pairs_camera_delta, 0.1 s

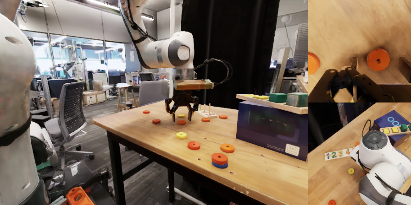R 118 75 651, 3 98 21, -99 6 -15, 64. Camera 232, -3 -98 -21

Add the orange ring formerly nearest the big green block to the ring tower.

position x=+0 y=+0 z=-1 rotation rx=+0.1 ry=+0.0 rz=+0.0 grip=-41
